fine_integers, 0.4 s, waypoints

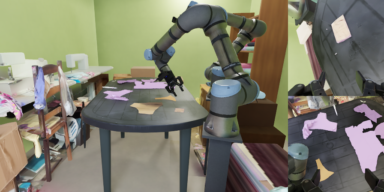R 370 -355 426, 48 2 -88, 3 -100 -1, 88. L 263 -93 77, -60 32 -74, 72 -20 -67, 64. Camera 71 1158 387, 33 -91 -26, -94 -34 0
37002,-35518,42579,-30251,-351,-7730,8757,26326,-9316,7688,-19883,-14198,4196,6419

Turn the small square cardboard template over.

37003,-35517,42582,-30251,-351,-7731,8760,23910,-1855,3675,-17428,-16543,-3072,6378
